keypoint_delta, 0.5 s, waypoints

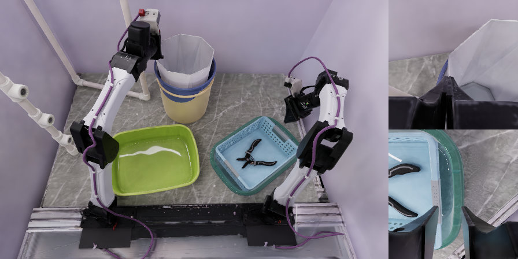R 416 798 534, -39 88 27, 80 17 58, 31. L -115 608 718, 21 33 92, 98 -8 -19, 2. Camera 954, 3 86 51, 100 -3 0

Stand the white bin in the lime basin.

R500500500497499497504501503 L440372439516416506527420508
